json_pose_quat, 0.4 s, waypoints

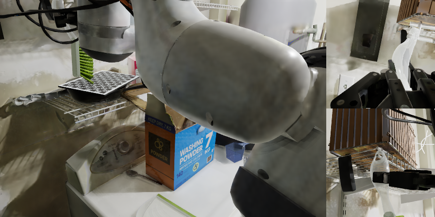R 682 215 621, 97 18 16, 14 -97 21, 20. Camera 6 513 585, 64 -68 -34, -73 -69 0
{"arm": {"position": [0.682, 0.215, 0.621], "rotation": [0.011, 0.637, 0.126, 0.761], "gripper": 0.020}}

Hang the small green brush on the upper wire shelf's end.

{"arm": {"position": [0.684, 0.216, 0.620], "rotation": [0.007, 0.638, 0.122, 0.761], "gripper": 0.050}}
